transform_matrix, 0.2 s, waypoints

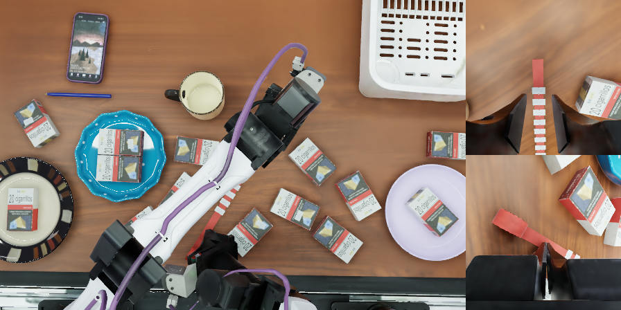R 169 51 19, 37 64 -68, 87 2 49, 0. L 402 -91 45, 38 -26 -89, -54 -84 1, 35. Camera 278 -22 844, 8 2 -100, 0 -100 -2
right matrix: -0.324 0.870 0.373 0.169 0.772 0.015 0.636 0.051 0.547 0.494 -0.676 0.019; gripper: 0.000
left matrix: 0.750 -0.542 0.380 0.402 -0.477 -0.840 -0.257 -0.091 0.458 0.011 -0.889 0.045; gripper: 0.035

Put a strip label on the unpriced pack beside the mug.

right gripper: 0.001
left matrix: 0.764 -0.542 0.351 0.401 -0.491 -0.841 -0.228 -0.089 0.419 0.002 -0.908 0.018
